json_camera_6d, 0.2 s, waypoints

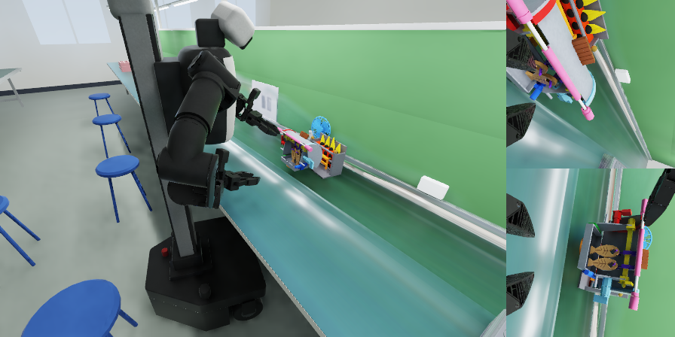R 8 37 1008, 72 -7 69, 67 32 -67, 40. L 115 -171 1130, 80 58 -18, -43 34 -84, 37. Camera 647, 0 -86 -51
{"right": {"position": [0.008, 0.037, 1.008], "rotation": [0.170, -0.945, -0.281, 0.670, 0.319, -0.670], "gripper": 0.040}, "left": {"position": [0.115, -0.171, 1.130], "rotation": [0.423, -0.745, -0.516, -0.431, 0.336, -0.837], "gripper": 0.037}}

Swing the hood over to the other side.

{"right": {"position": [0.008, 0.037, 1.008], "rotation": [0.170, -0.945, -0.281, 0.670, 0.320, -0.670], "gripper": 0.041}, "left": {"position": [0.122, -0.189, 1.135], "rotation": [0.436, -0.726, -0.532, -0.475, 0.317, -0.821], "gripper": 0.026}}
